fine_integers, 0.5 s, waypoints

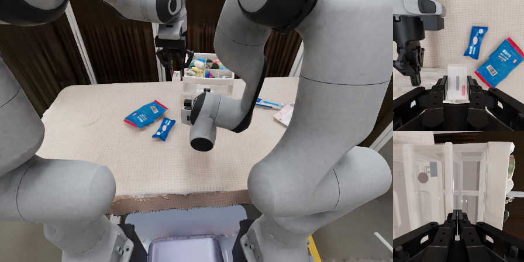R 543 -93 144, 98 -13 -14, 14 -2 99, 1. L 516 27 269, 0 0 -100, 12 99 0, 28. Camera -208 -22 695, 70 -2 -72, -4 -100 0
54299,-9275,14398,13798,12114,10493,133,51570,2737,26907,1879,31319,48,2828

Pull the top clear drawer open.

54080,-9061,14716,13774,12154,10535,8,51813,2534,26724,1869,31360,21,12
